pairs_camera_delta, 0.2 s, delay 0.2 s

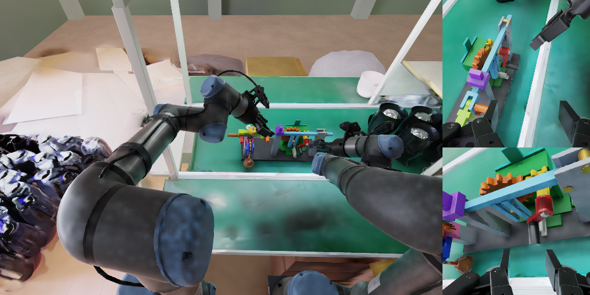R 411 3 959, -37 1 93, 87 34 35, 38. L 182 -75 849, 70 34 63, 22 73 -64, 64. Camera 914, -1 -65 -76

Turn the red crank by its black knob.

done
